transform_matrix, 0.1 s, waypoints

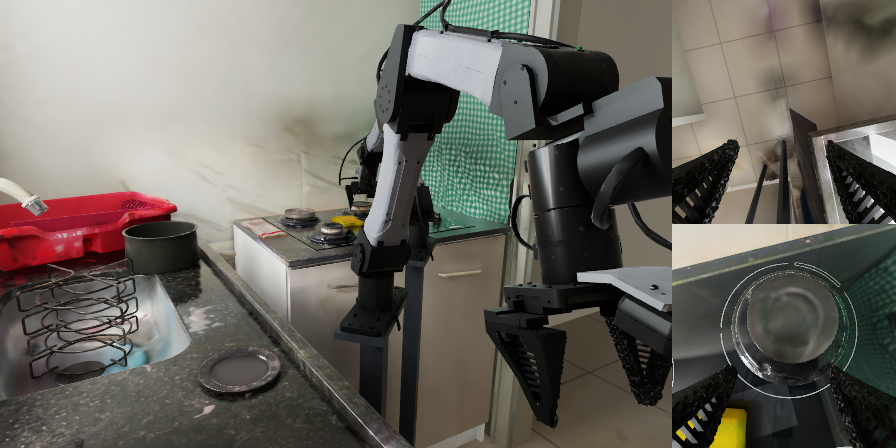R 282 -666 22, 27 -44 -86, -86 -51 -1, 94. L -270 569 139, -19 27 -95, 81 58 0, 93. Camera -186 922 348, 33 -91 -23, -94 -34 0
right matrix: 0.438 -0.858 0.270 0.282 -0.737 -0.514 -0.438 -0.666 0.514 -0.007 -0.858 0.022; gripper: 0.094
left matrix: -0.548 0.815 -0.189 -0.270 0.770 0.580 0.265 0.569 0.326 0.000 -0.945 0.139; gripper: 0.093

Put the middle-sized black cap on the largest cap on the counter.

right matrix: 0.431 -0.862 0.267 0.284 -0.734 -0.507 -0.453 -0.672 0.526 0.000 -0.851 0.027
left matrix: -0.561 0.807 -0.186 -0.273 0.760 0.591 0.272 0.575 0.329 0.011 -0.944 0.137; gripper: 0.094
